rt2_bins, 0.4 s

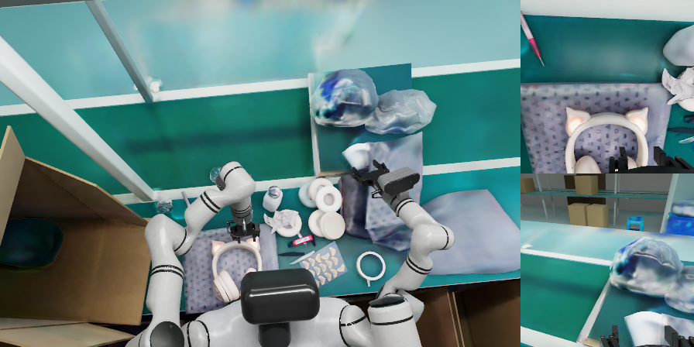R 421 -330 218, 78 21 -59, 25 -97 0, 64. L 257 52 140, -28 -1 -96, 4 -100 0, 42. Camera 59 18 1272, 33 -2 -94, -9 -100 -1

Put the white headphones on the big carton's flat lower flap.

0 128 128 128 128 128 128 0 115 114 119 127 146 130 96
